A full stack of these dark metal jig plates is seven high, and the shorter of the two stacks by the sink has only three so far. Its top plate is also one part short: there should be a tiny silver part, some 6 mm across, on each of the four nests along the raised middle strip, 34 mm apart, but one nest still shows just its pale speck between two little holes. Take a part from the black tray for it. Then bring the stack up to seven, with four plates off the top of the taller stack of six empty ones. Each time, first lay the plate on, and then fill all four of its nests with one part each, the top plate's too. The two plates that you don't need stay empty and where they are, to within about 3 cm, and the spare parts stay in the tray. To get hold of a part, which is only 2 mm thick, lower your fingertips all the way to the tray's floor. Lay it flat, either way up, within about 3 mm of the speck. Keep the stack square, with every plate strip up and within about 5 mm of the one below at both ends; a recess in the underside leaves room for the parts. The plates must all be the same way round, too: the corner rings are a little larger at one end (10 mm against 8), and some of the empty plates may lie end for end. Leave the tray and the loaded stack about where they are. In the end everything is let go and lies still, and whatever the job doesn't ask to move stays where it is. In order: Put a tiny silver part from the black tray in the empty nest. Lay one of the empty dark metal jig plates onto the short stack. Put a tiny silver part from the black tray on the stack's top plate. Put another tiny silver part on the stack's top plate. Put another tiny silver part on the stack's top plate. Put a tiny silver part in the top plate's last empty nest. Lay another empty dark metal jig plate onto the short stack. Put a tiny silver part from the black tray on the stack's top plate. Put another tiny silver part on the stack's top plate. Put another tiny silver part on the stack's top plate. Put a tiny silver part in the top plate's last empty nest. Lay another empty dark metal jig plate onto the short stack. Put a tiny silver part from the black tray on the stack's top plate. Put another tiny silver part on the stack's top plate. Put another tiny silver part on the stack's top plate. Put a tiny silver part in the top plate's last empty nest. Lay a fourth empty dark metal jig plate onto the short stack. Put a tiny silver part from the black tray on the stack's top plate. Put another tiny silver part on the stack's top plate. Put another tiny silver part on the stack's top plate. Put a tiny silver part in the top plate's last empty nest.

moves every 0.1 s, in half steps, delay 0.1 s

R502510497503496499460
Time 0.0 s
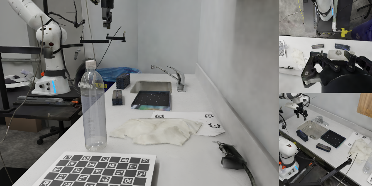C516 R448500593494599490508511599087e333435588

R504522493503492499460
R508548484505480499460
R513572478507468500460
R512564479505472499460
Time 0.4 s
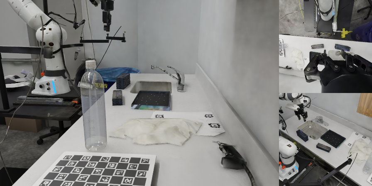C516 R448504592494599490504510599061e333435587

R512572477505468499461
R515576474504464498471
R515570474504466498480
R515576472504464498490
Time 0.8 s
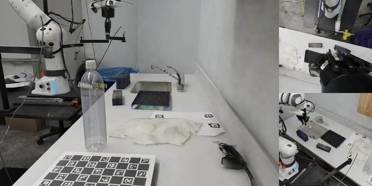C516 R450515589494600493489506599023e334435585

R516582470504462498500
R515572474504466498500
R515578474504464498500
R516580473504460498500
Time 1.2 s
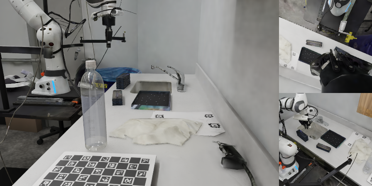C516 R451526586495600495473504596017e337433583

R517572475502464497500
R516576473504464498500
R518582474504462498500
R517572475504466498500
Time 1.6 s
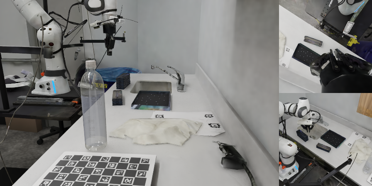C516 R453537582496600496457502590017e342431581

R518578474504464498500
R518578474502462497500
R519572476502464497500
R515568479502468497500
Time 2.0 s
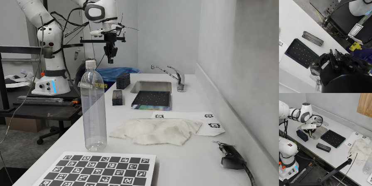C516 R454548578497600498443500582017e349429580

R516558481502472497500
R515548483502476497500
R514540485502480497500
R514532488501482498500
